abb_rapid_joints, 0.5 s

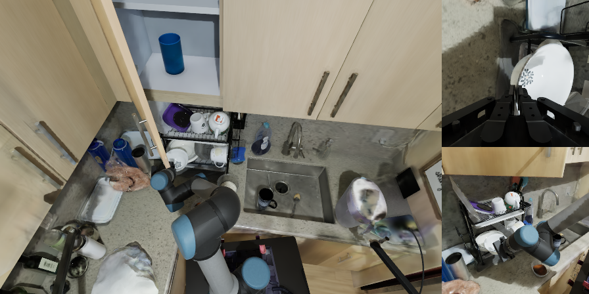R joints -141 -65 112 -170 -113 -59, 491 440 178, 64 1 -77, 77 0 64, 5. Camera -156 133 1300, 60 4 -80, 6 -100 0
MoveAbsJ [-141.4,-65.1,111.6,-169.8,-112.8,-58.7], vmax, fine, tool0;
g_MoveTo 4.8;

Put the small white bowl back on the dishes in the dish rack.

MoveAbsJ [-145.4,-57.6,106.5,-181.0,-115.0,-65.0], vmax, fine, tool0;
g_MoveTo 0.2;
